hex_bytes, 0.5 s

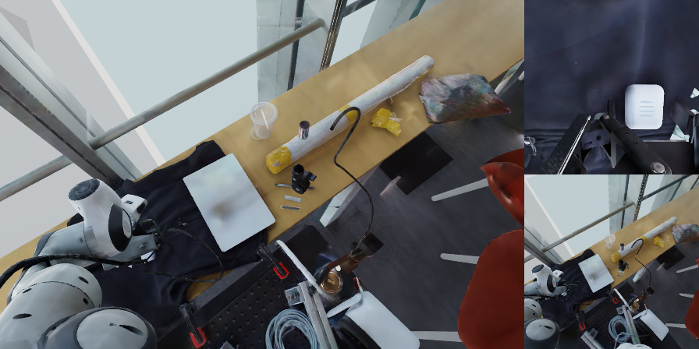R -356 940 165, 11 96 -24, -91 0 -42, 65. Camera 967, 0 91 42, 100 0 0

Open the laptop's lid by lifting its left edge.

7FC7F780580080080043F
